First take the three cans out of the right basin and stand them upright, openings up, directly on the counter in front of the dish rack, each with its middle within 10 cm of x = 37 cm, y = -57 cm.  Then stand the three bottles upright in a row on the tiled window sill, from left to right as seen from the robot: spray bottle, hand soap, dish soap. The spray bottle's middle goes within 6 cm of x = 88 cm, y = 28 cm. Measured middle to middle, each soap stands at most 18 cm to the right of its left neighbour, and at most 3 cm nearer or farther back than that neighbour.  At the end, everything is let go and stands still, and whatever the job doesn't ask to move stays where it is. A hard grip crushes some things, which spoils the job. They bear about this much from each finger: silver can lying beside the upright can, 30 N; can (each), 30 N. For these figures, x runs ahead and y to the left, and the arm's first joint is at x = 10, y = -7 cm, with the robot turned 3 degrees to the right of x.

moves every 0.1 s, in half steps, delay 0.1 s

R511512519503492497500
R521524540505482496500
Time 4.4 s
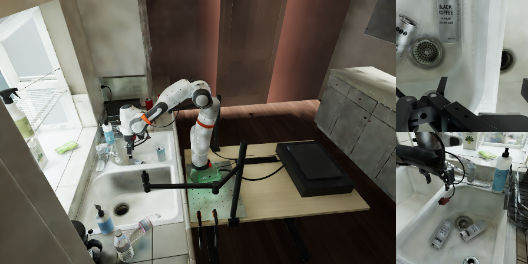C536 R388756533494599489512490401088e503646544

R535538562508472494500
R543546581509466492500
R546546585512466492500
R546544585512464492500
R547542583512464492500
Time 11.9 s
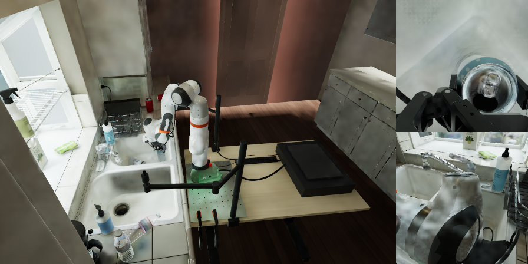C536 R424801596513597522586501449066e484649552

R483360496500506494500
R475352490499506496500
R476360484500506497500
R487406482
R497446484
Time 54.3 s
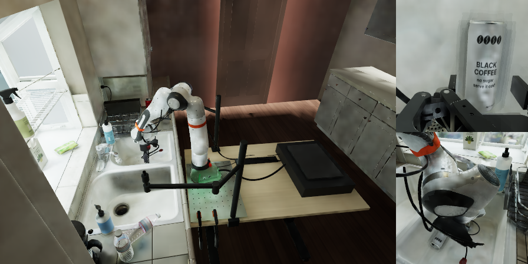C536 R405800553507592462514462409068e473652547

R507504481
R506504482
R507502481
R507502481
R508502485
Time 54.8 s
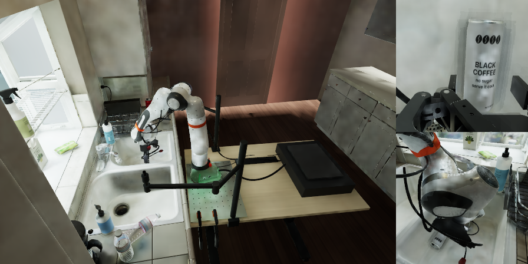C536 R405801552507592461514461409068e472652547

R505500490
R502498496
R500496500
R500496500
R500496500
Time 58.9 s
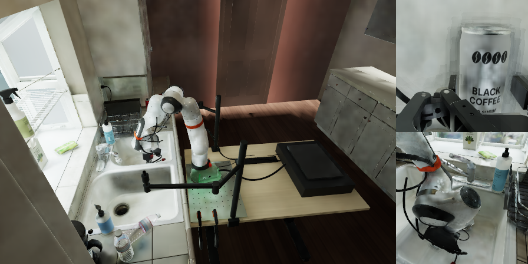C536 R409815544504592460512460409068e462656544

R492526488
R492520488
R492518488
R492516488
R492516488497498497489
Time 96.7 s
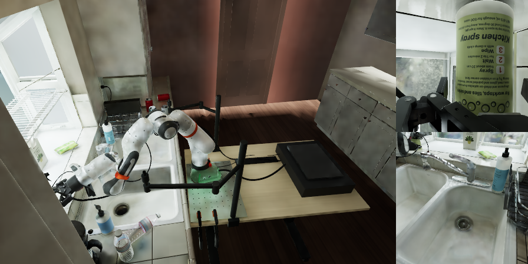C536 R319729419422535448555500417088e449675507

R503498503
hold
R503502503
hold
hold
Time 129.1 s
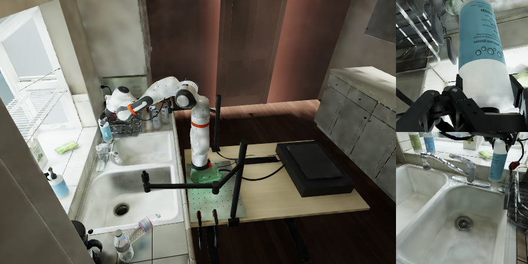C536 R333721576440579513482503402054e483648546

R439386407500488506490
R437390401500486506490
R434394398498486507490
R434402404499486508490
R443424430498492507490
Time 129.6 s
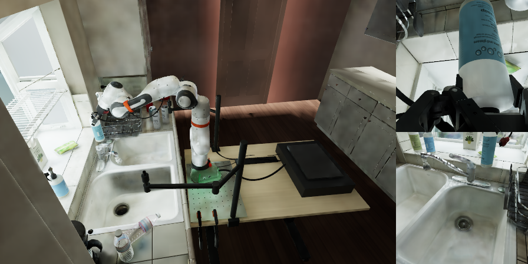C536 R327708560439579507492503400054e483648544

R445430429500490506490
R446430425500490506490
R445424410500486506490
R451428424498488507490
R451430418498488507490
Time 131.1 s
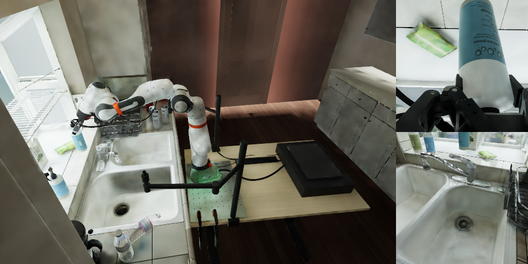C536 R317698520440580494514503401054e473651537

R470456412497490505490
R470460410497490505490
R471464407497490505490
R469468395497488503490
R472466411497490503490
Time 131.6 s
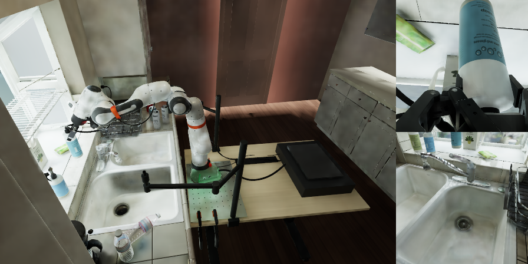C536 R315698506442580490521503402054e470653534

R469476411495490504490
R466486411495492504490
R467494402494490502490
R470488418495492504490
R469498424495494504490
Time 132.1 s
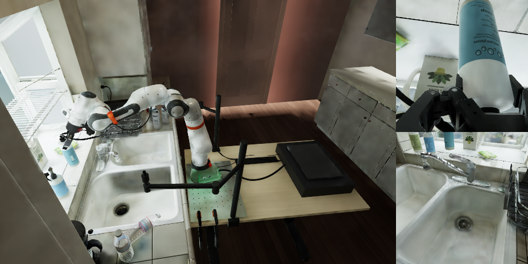C536 R314703492444582486527502404054e465655531

R470506434495496504490
R468510438494496505490
R469506442494496508490
R470500452494498508490
R475494464495500510490
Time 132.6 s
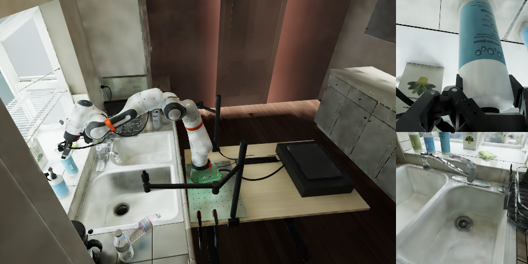C536 R312712484447583484531502405054e461658528

R478484471494500508490
R479480476495500510490
R483484477494500508490
R483486477494500508490
R486492478495500507490
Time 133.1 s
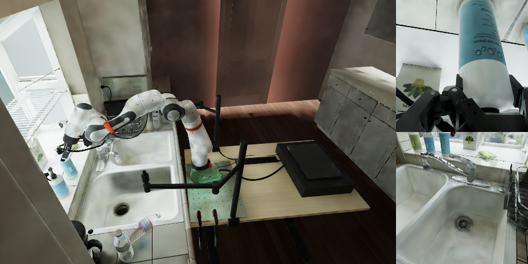C536 R311715483446583484531502405054e460659528

R486496478495500507490
R487502479495500507490
R489506478495500504490
R490506479
R493506480
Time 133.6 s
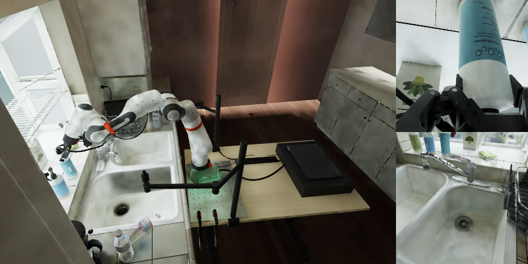C536 R310715482445582484531502405054e459659528

R493506480
R493506480
R493506480
R493506480
R493506480
R494506481
R496506480
R497506481
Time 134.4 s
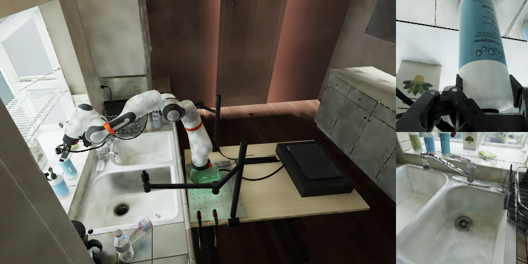C536 R310715482444581483531502405054e459659527

R497506481
R499504490497500500534
R500500500500500500534
R500500500500500500533
R498494501501500502524
R516462507500500503514
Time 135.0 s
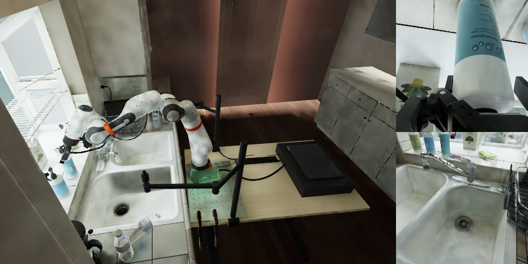C536 R310717482445582483531501405079e459659527

R534432513
R561396522
R587368531
R598368535
R599378536500500497500
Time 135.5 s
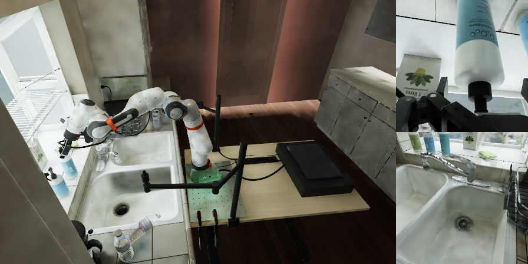C536 R314705483443580482531500405088e464656529

R576420530
R551458523
R531484515
R519496513
R513494510
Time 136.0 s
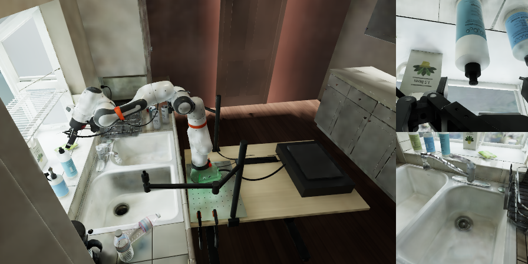C536 R324694486444580481531499405088e474651533

R509490508
R506488508
R502490506
R500496503
hold
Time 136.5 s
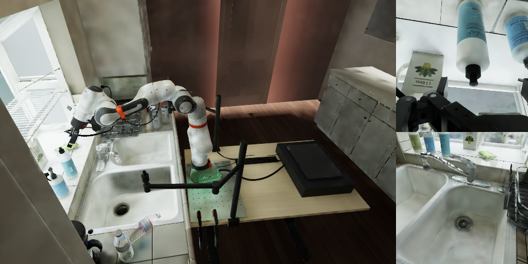C536 R326692487444581482531500405088e475651534

R496502501
R496502501
R497500500
R496500498
R496500498
R496500498
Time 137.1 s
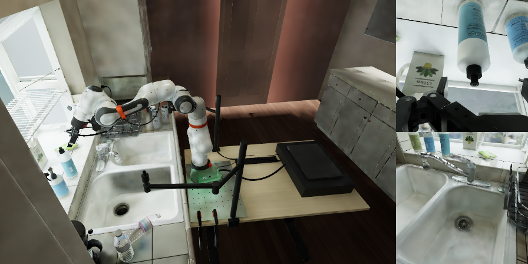C536 R326693487444581482531500405088e476651534

R496500498
R496500498
R496500498
R496500498
R496500498
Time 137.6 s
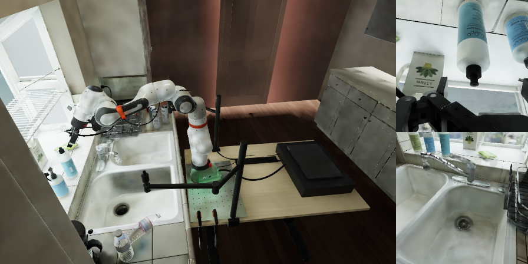C536 R326693487444581482531500405088e476651534

hold
hold
hold
R497498500
R497498500
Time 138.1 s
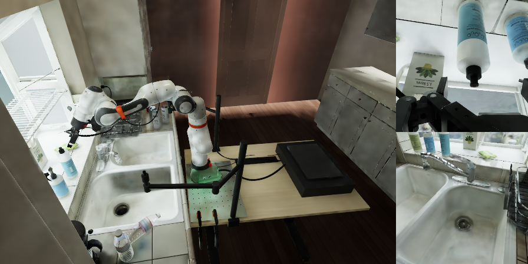C536 R326693487444581482531500405088e475651534

R497498500
R497498500
R497498500
hold
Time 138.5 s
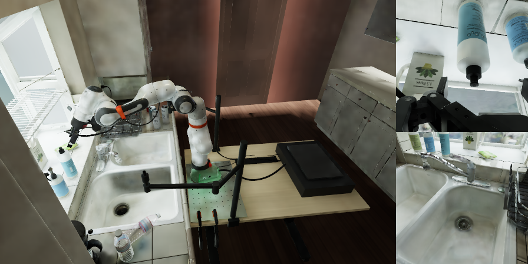C536 R326693487444581482531500405088e475651534

done
